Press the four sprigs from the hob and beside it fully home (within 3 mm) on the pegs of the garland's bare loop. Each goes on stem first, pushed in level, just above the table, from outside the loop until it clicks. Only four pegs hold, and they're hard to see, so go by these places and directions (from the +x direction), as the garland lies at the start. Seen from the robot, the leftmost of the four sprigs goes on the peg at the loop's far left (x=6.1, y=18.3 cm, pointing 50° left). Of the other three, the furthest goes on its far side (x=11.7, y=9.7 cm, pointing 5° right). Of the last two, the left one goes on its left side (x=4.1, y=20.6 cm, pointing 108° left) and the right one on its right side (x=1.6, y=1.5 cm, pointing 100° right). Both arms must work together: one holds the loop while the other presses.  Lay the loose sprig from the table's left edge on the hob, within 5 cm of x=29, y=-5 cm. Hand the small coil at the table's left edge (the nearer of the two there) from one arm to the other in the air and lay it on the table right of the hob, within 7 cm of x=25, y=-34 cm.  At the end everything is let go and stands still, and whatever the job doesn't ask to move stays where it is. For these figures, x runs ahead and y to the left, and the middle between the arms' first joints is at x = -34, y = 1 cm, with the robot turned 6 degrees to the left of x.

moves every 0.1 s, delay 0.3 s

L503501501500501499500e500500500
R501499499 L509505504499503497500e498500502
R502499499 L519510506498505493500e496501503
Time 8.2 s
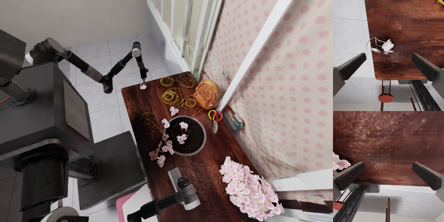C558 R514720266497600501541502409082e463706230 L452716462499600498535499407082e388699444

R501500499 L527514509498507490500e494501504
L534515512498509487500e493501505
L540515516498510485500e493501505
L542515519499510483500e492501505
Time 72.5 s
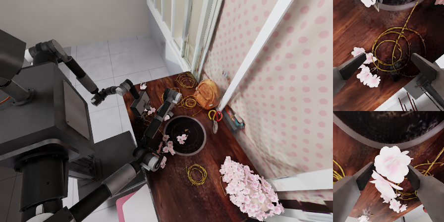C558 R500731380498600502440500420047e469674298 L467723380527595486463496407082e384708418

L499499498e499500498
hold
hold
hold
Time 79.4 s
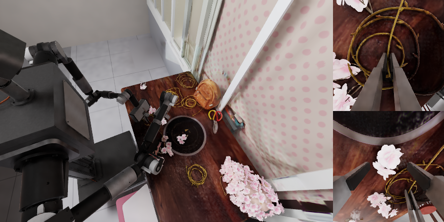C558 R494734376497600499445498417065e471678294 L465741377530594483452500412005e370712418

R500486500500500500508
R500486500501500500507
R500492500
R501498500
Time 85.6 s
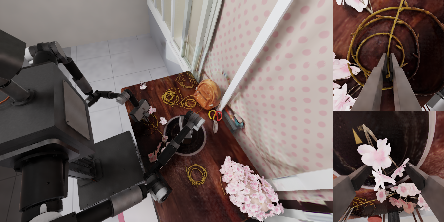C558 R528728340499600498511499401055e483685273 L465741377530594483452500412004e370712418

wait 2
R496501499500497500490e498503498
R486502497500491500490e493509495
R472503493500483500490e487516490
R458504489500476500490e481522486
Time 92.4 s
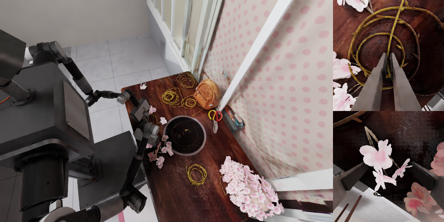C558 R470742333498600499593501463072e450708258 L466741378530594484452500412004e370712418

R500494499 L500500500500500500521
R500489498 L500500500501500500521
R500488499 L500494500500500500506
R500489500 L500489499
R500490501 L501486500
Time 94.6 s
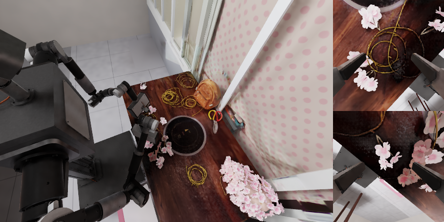C558 R470726332498600499593501464082e455704264 L466724378530594484452501412082e379710416

L498508536501480504500e498499514
L498508542501477504500e497499516
L496507548501473504500e497499519
L494507553501470504500e496498521
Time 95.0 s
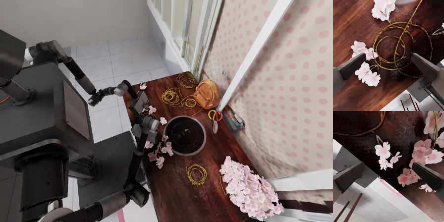C558 R470726332498600499593501464082e455704264 L465726386529595489469498405082e378710419

L493505557502469503500e496497522
L492503560502467503500e496497523
L490501560502466502500e496496523
L489499560503466500500e494496523
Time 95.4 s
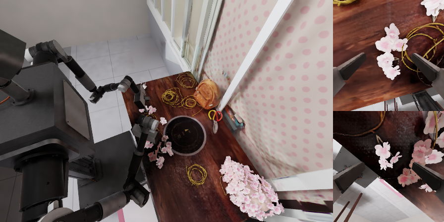C558 R470726332498600499593501464082e455704264 L463729407525597502511499401082e376709427

L488497558503466499500e494495523
L486495556503467498500e494495522
L486494553504469498500e494495521
L486493548504471497500e495494519
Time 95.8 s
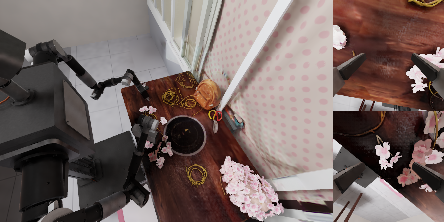C558 R470726332498600499593501464082e455704264 L459730432519597516559502419082e374708436

L487492542503475497500e495495517
L488493536503479497500e496495514
L491493529503482497500e497496511
L493494520502487498500e498497508
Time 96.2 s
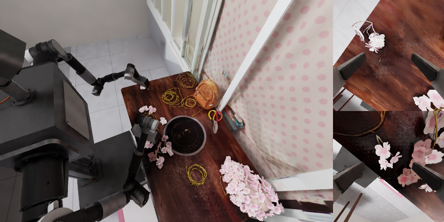C558 R470726332498600499593501464082e455704264 L453727453512595527589502454082e372706445

L496496512501493499500e499498505
L498499505e499499502
hold
hold
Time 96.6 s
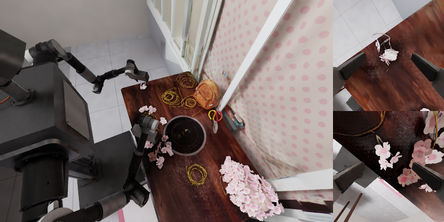C558 R470726332498600499593501464082e455704264 L450725463509594533597500475082e371704449

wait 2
L500506500
L500512499
L499509499
L499509499500500500492
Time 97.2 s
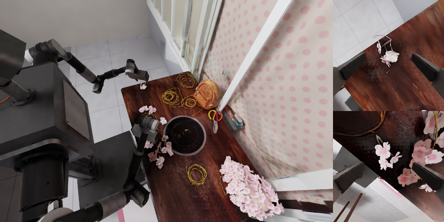C558 R470726332498600499593501464082e455704264 L450725464508594533597499477082e370704449

L500512500500500500492
L499515500500500500495
L499514500e494505492
L499514500e495505491
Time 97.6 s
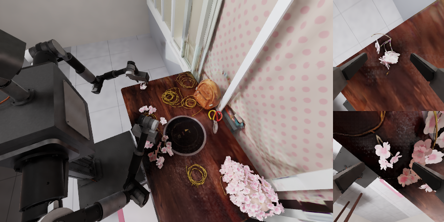C558 R470726332498600499593501464082e455704264 L450729464509594533597499477076e368705449

L500514499
L500514499
L499514499
L499512500
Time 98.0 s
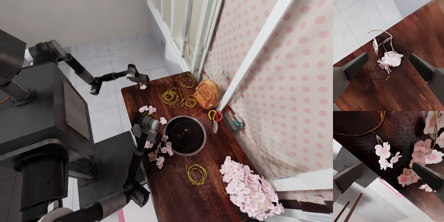C558 R470726332498600499593501464082e455704264 L450735465509594534597499477073e365706447

L499511500
L500506500500500501492
L500502500500500501492
L500500500500500500483
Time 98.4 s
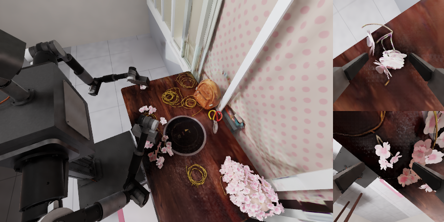C558 R470726332498600499593501464082e455704264 L450740464509594533597499477073e363707446

L500500500500500500483
L500500500500500500483
L500500500500500500483
L500500500500500500483
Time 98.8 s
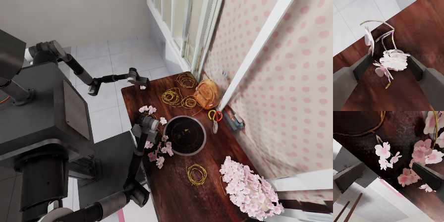C558 R470726332498600499593501464082e455704264 L449741464508594533597500477055e363707445

L500500500500500500483
L500500500500500500492
L500500500500500500492
L500494500500500500492
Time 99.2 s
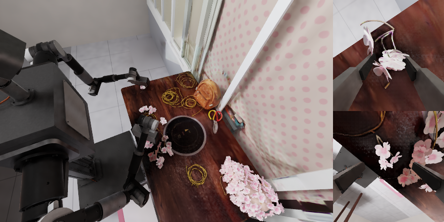C558 R470726332498600499593501464082e455704264 L449741465508594534597500477046e363707446

L500488500
L501486500
L501487500
L500487500e506501495
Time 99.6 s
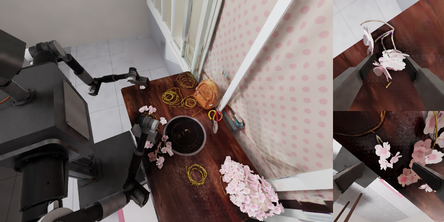C558 R470726332498600499593501464082e455704264 L449740465507594534597501477046e363707446

L500486500e507501494
L501486499
L501486500
L501486500
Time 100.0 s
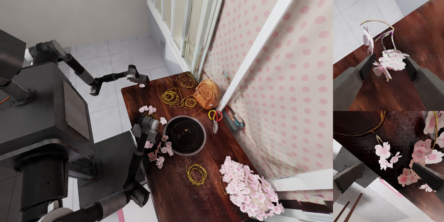C558 R470726332498600499593501464082e455704264 L449735464507594533597501477046e366707445

L501487500
L501487500
L501486500
L501486500
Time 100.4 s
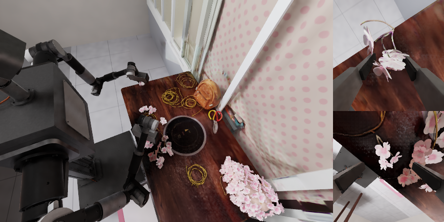C558 R470726332498600499593501464082e455704264 L449729464507594534597501478046e369706445

L501486500e509500494
L500486500e509500493
L501486499
L501492500
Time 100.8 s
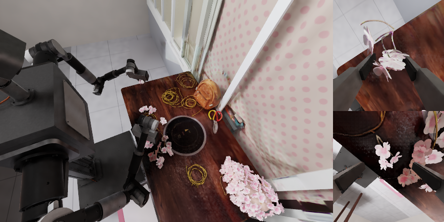C558 R470726332498600499593501464082e455704264 L449723465507594534597501477046e372705446

L501498500
hold
hold
L505501497500502500490e502500499
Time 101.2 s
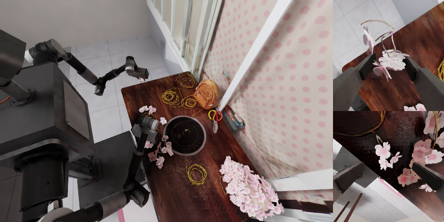C558 R470726332498600499593501464082e455704264 L449719465508594534597500478046e375704444

L518505488498508500490e509498496
L536510476497515501490e518496493
L553513462496522502490e529493489
L566513448495528502490e537490485
L574513435495533501490e542486481
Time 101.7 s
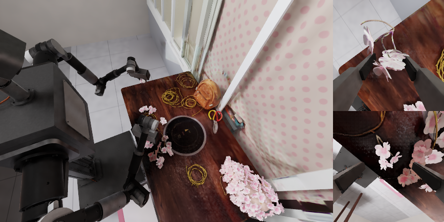C558 R470726332498600499593501464082e455704264 L455720461510595531595500469046e378704443

L577511424496536500490e545482479
L576508415496538499490e548477477
L571505410497539499490e548473475
L565502407498539498490e548469473
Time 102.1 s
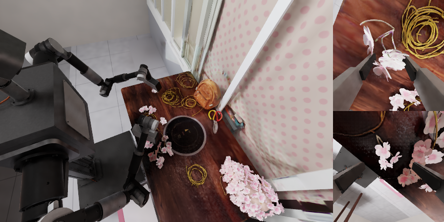C558 R470726332498600499593501464082e455704264 L483727437519597518572499431046e393699436

L557498408499537497490e545466472
L548495414501534496490e541464472
L540494423502531496490e536464473
L533494433502527496490e530466474
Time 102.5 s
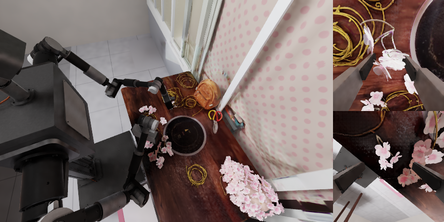C558 R470726332498600499593501464082e455704264 L512729398527596500522494403046e413688425

L526493445502522496490e524469477
L519493458503518496490e518474482
L514495471503513497490e513481487
L508497484501507498490e507488492
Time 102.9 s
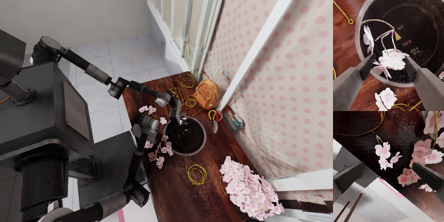C558 R470726332498600499593501464082e455704264 L528728367530595489478496403046e427674415

L503499494e502496498
hold
hold
hold
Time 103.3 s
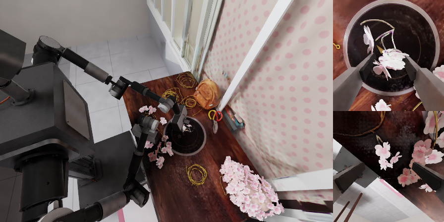C558 R470726332498600499593501464082e455704264 L533726355532594486462499408046e431666409

hold
L500505500
L499511500
L499514500
L499514500
L499513500
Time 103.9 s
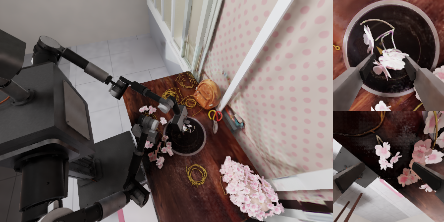C558 R470726332498600499593501464082e455704264 L533726355532594486462499408046e431666409

L499513499
L500513500
L500512500
L499512500
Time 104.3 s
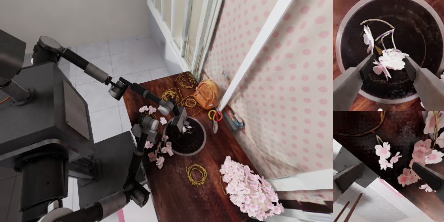C558 R470726332498600499593501464082e455704264 L533732355532594486462500408045e431668409

L499512499
L500511500
L500509500
L500505500501501500520
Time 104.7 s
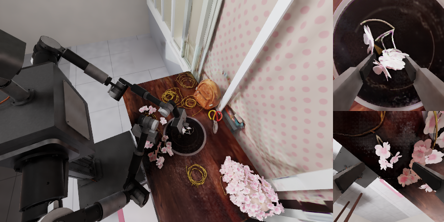C558 R470726332498600499593501464082e455704264 L533737356532594486462500407045e430669408

L500502500501501500520
L500500500500500500507
hold
hold
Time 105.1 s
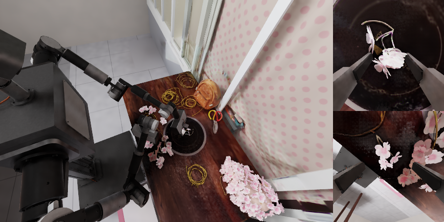C558 R470726332498600499593501464082e455704264 L533741356532594487461500408061e430669407

hold
L500495500
L500490500
L500488500
L500488500
L500488500
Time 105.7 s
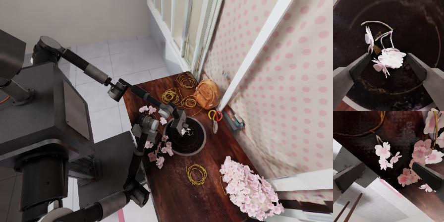C558 R470726332498600499593501464082e455704264 L533740355532594487461500408065e430669407

L501488500
L501488500500500500506
L500488500500500500506
L500488500500500500507
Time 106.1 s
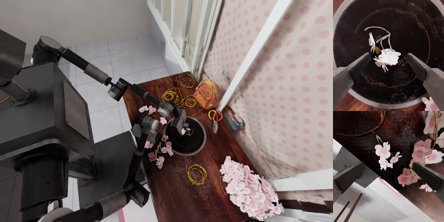C558 R470726332498600499593501464082e455704264 L532735355532594487460500408065e430668408

L500488500500500500506
L500488500500500500508
L500488500500500500506
L501493500e503495505
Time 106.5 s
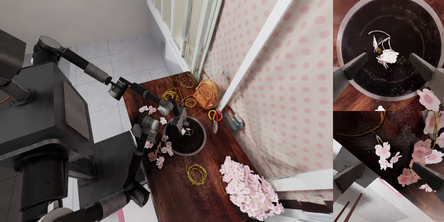C558 R470726332498600499593501464082e455704264 L532730355532594487460501408075e431667409

L501498500e502496505
hold
hold
hold
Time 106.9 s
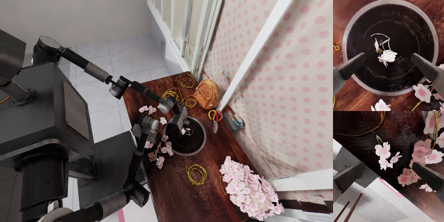C558 R470726332498600499593501464082e455704264 L532726355532594486460500408082e432666410

hold
hold
hold
hold
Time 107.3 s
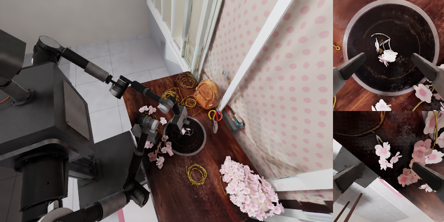C558 R470726332498600499593501464082e455704264 L532726355532594487460500408082e432665410

hold
hold
hold
hold
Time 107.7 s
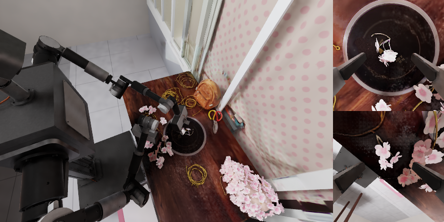C558 R470726332498600499593501464082e455704264 L532726355532594487460500408082e432665410

hold
hold
hold
hold
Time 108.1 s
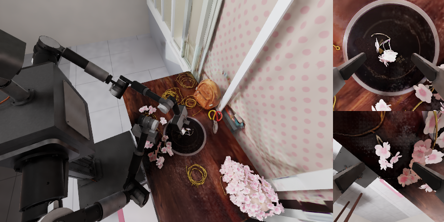C558 R470726332498600499593501464082e455704264 L532726355532594487460500408082e432665410

done
